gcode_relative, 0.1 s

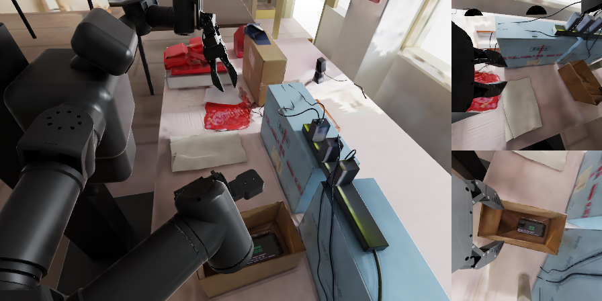R 280 -345 174, 12 4 -99, 33 -95 0, 90. L 399 230 280, 30 -34 -89, -92 14 -37, 43. Camera 242 -593 788, 12 68 -72, 98 -17 0

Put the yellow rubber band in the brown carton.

M2
